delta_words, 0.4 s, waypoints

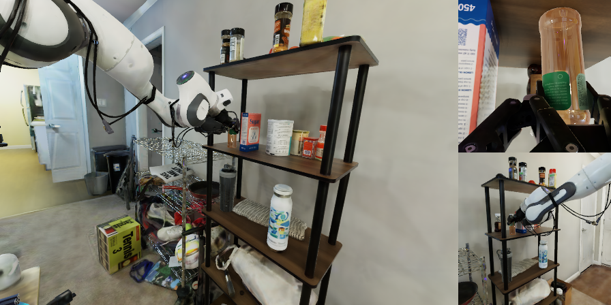R 23 85 873, 50 54 68, -81 0 59, 43. Camera 167, 1 22 98, 100 -4 0

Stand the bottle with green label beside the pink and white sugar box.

R left 2 down 1 near 1 tipaway 0 close 35
